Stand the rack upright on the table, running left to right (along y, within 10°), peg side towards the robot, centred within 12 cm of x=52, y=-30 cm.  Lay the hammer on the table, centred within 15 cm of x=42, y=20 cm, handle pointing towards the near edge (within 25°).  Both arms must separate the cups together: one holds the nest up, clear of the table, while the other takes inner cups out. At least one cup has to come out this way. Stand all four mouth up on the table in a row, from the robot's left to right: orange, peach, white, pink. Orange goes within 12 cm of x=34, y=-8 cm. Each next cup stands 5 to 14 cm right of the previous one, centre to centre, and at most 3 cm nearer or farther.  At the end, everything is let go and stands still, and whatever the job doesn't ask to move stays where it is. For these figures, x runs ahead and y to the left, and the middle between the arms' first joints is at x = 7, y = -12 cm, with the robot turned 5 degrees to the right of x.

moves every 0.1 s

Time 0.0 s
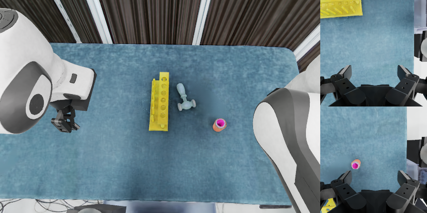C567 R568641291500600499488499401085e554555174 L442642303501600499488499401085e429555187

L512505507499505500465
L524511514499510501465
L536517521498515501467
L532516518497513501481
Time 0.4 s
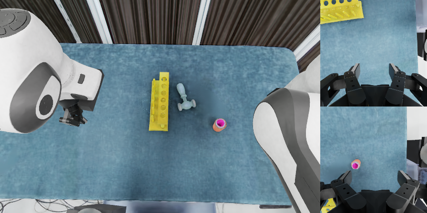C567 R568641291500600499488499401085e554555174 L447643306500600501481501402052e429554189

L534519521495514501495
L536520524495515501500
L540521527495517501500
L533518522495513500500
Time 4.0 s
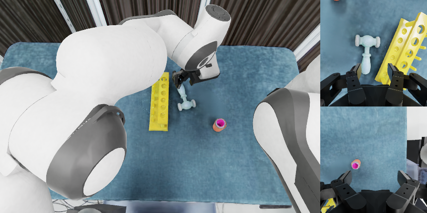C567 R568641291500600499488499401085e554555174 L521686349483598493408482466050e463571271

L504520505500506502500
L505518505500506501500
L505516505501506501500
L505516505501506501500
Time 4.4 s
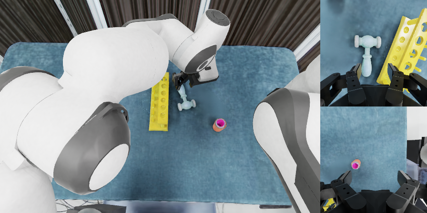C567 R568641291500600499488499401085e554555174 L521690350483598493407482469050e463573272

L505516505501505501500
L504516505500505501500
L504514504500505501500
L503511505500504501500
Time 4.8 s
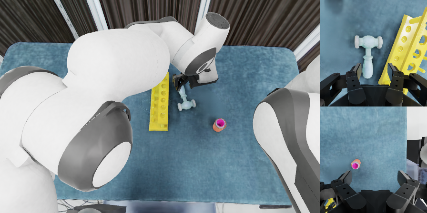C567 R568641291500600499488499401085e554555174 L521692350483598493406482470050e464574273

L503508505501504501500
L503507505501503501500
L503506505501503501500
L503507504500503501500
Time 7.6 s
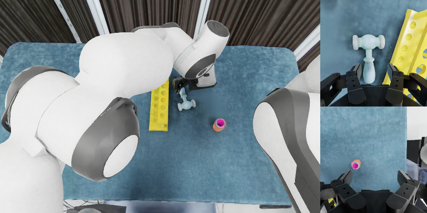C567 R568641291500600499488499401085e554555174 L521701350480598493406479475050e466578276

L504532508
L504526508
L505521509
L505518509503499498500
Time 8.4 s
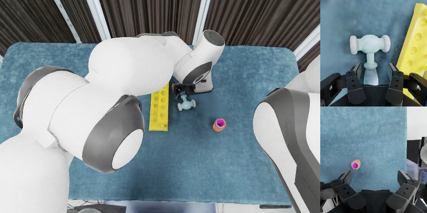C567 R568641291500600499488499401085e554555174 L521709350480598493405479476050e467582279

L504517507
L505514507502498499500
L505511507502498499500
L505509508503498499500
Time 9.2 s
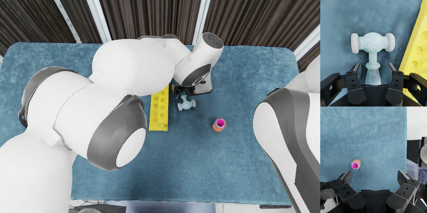C567 R568641291500600499488499401085e554555174 L521712351481598494405480475050e468584280

L503505503
L501502502
L500499501
L499497500
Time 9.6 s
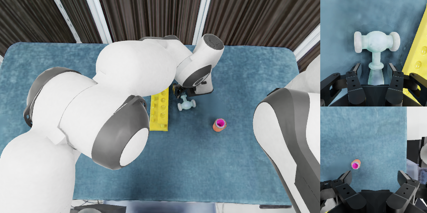C567 R568641291500600499488499401085e554555174 L522714352481598495405480474050e469585281

L499497500
L499498499
L499498498
L498498498
L498498498
L498498498
L498498498
L498498498
L498498498
L498498498
L498498498
L498498498
L498499498
L498499498
R500500500500500500469 L499499498499500500460
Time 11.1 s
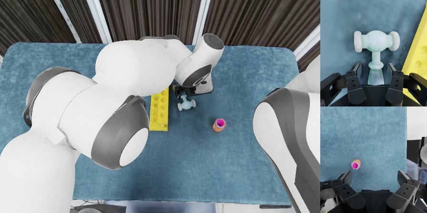C567 R568641291500600499488499401084e554555174 L522713352481598495405481474049e469585280

R500500500500500500469 L499499499499500500460
R500500500500500500472 L499499499500500500460
R500500500500500500487 L499500499499500500466
L499500499499500500475
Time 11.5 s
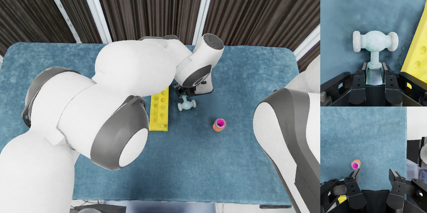C567 R568641291500600499488499401054e554555174 L522713352481598495405480474025e469585280

L500500500500500499475
L500500500500500499475
hold
hold
hold
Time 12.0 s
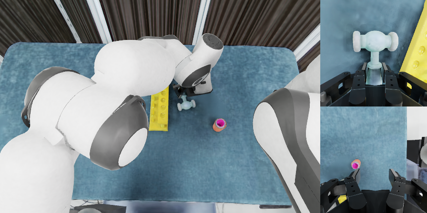C567 R568641291500600499488499401054e554555174 L521713352481598495405480474025e468584280

L502500500
L502485500
L502470500
L502462500
L501454498
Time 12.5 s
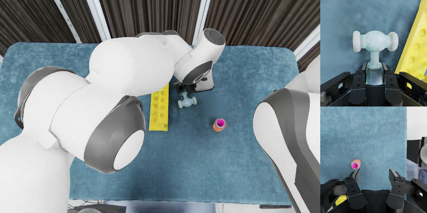C567 R568641291500600499488499401054e554555174 L522706353482598497405481474025e467581278

L500451496
L500456494
R494503504500496500500 L499456493497501500490
R489505509500492500500 L499457491496500499490
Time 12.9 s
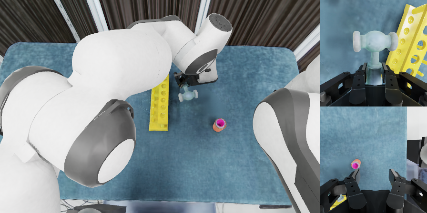C567 R568641291500600499489499401054e554555175 L521692353480598498406480474025e464575274

R485507511500490500500 L499461491496500499490
R479510516500486500500 L492468488496493498490
R476514519499483500500 L485476486496486498490
R473516522498481501500 L476486482496479498490
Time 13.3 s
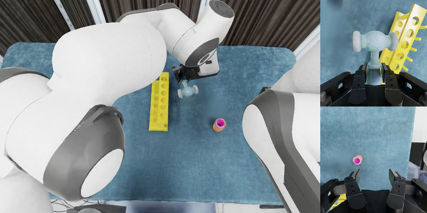C567 R563642295501600501502501400054e556554177 L518682352480598496407480468025e461570270

R472517523498481501500 L469493480497474498490
R471516525498481501500 L466497478497472498490
R471515525498481501500 L465498477498471498490
R470515525498481501500 L467498478499470498490
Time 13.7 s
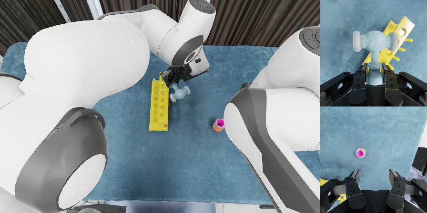C567 R556646300502600501520501402054e558552183 L507680347482598489419479445025e457565266

R470515525498481501500 L469497480500470497490
R470515525498481502500 L470497481500470497490
R470515525498481502500 L470496482501470497490
R470515525498481502500 L469496482501470497490
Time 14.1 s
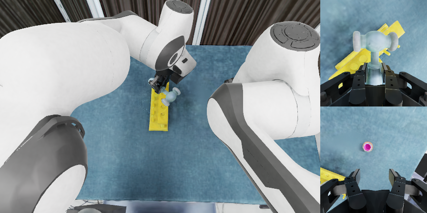C567 R549650306502600501538500407054e559550191 L496680342485598484439479424025e452560261

R470515525498481502500 L470496482501470497490
R469515525498481502500 L470496482501470497490
R469515525498481502500 L470496483501470497490
R468515525498482502500 L471496484501470497490
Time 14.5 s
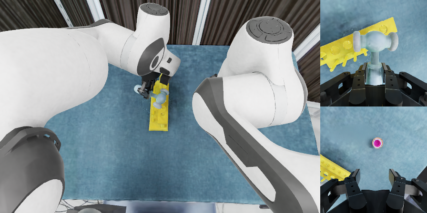C567 R542653312501600501555500416054e559548200 L485680336490598481463479409025e447556255

R468516525498482502500 L471496484501470497490
R467517526498481501500 L471496485502470497490
R466518527498481501500 L471496485502470497490
R465518528498481501500 L472496485502470497490
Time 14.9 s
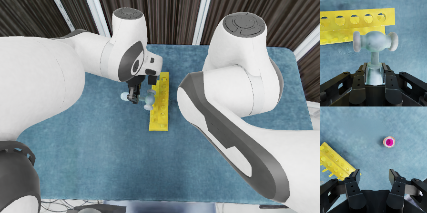C567 R533656318501600501569500428054e557548209 L474679331495598480490479403025e443553249

R464519528498481501500 L472495485502470497490
R464519529498481501500 L472496486502470497490
R465519529498481501500 L472496486502470497490
R465519529498481501500 L471497487502470497490
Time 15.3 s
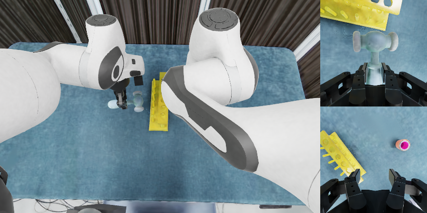C567 R524660325501600501581500441054e554548219 L463679326501598480518480404025e439551243

R466519529498481501500 L471497487502470497490
R465519529498481501500 L471497488502470497490
R465519529499481501500 L471497488502470497490
R466519529499481500500 L472496488502469497490
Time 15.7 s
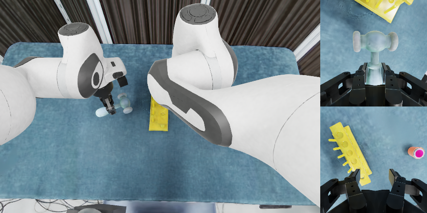C567 R515664332500600501590500457054e551550229 L452680321506598481545480413025e436549237

R466520528499481500500 L472496489502469497490
R470521526499482500500 L472496489503469497490
R474522524499482499500 L471496490503470497490
R480524521500484499500 L471496490503470498490
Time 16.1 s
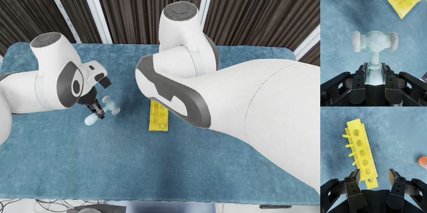C567 R507668337499600500596501473054e548553238 L441681316511598484568481429025e433548231

R484524518500486499500 L470496490503470498490
R487523515500488499500 L471496490503469498490
R489521513500489499500 L470496491503469497490
R490519511500490499500 L470496491503469497490
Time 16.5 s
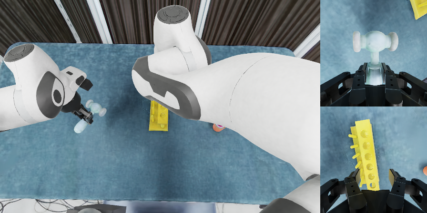C567 R504674340499600500599501483054e546556243 L431681312514598488586482452025e431548225

R491517509500491499500 L469495491503470497490
R493517508500492499500 L472499493503470498490
R494517507500493499500 L475502495503470498490
R495517507500493499500 L484516498503478498490
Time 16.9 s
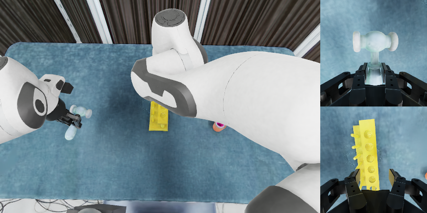C567 R503677341499600500599501489054e546557246 L421683307517598493596482477025e430548221

R495517506500494499500 L490529501503486498490
R495515506500494499500 L496530504502492498490
R495516506500494499500 L497539507501496499490
R494517506500494499500 L498545510
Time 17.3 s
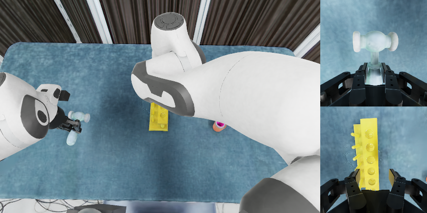C567 R502680341499600499600501492054e545558248 L419690305518598498597482485025e429548224

R495517506500494499500 L498543512
R495514506500495499500 L498543512
R496510506500496499500 L498540513
R496507506501497499500 L497535514
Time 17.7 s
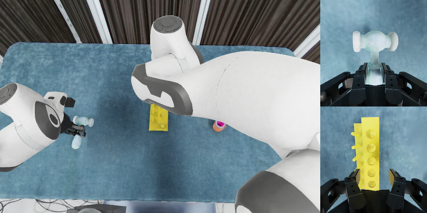C567 R502683342499600499600501495054e545559249 L420701304519598497597481485025e429549236

R496505505501497499500 L496530516
R496505505 L496526517
R497506504 L497519518
R497506503 L499517517
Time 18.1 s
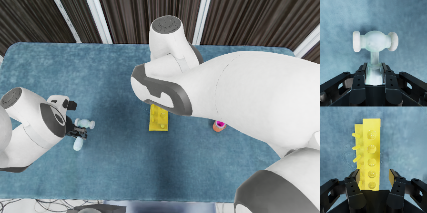C567 R502683342500600500600500496054e544560250 L419706304519598497597481485025e430551244

R498505503 L500515517
R499503502 L500516516
L499517516
L499516515
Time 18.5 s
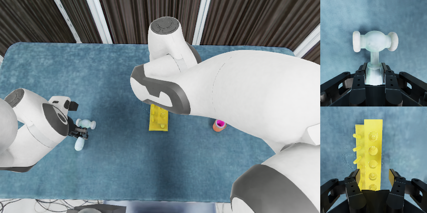C567 R501685343500600500600500497054e544561251 L419708304519598497597481485025e430552247

L498515515
L498515515
L498513516
L498511516
